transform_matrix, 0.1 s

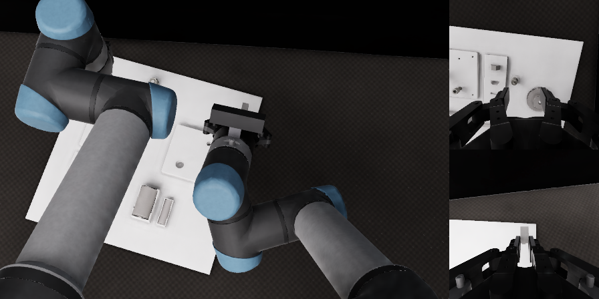R 607 -2 82, 69 -13 -71, -19 -98 0, 11. L 640 265 114, 0 0 -100, 99 -14 0, 44. Camera 239 20 1111, 28 1 -96, 4 -100 0
right matrix: 0.699 -0.191 0.690 0.607 -0.135 -0.982 -0.135 -0.002 0.703 0.001 -0.711 0.082; gripper: 0.011
left matrix: 0.137 0.991 -0.003 0.640 0.991 -0.137 0.003 0.265 0.002 -0.003 -1.000 0.114; gripper: 0.044

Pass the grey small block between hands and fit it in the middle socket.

right matrix: 0.694 -0.191 0.694 0.608 -0.136 -0.982 -0.134 -0.001 0.707 -0.002 -0.707 0.107; gripper: 0.000
left matrix: 0.137 0.991 -0.003 0.640 0.991 -0.137 0.002 0.265 0.002 -0.003 -1.000 0.115
